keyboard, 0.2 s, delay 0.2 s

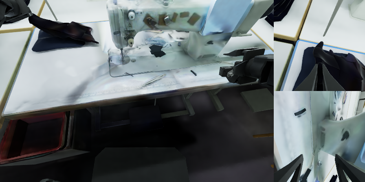R 331 337 315, -20 62 76, -11 -79 61, 59. L -469 291 557, -11 64 76, 93 -20 30, 9. Base. Camera 420, 0 87 50, 100 0 0

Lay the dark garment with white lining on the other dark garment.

L> a12 f23 s6 x9 B 0 0 -0.1
